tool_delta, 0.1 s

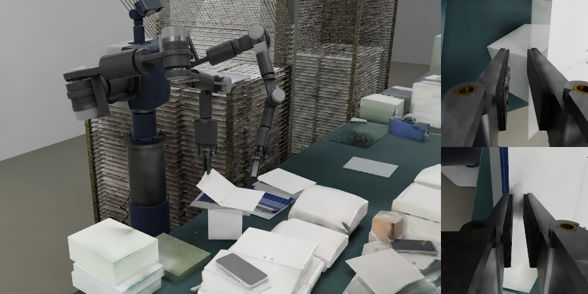R -52 706 1681, 1 100 1, 94 0 -35, 9. L 140 772 1791, -23 72 -65, -25 -69 -68, 14. Camera 951, 0 34 94, 100 0 0

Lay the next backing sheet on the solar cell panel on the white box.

R500492510500500500491 L500500500500500500501
